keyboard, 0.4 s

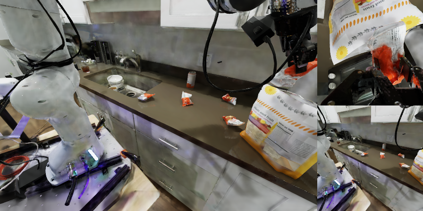R 410 118 378, 55 84 2, 23 -17 96, 38. Camera 481, 0 57 82, 100 0 0

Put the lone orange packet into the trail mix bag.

> d12 f3 s9 k2 q3 x38
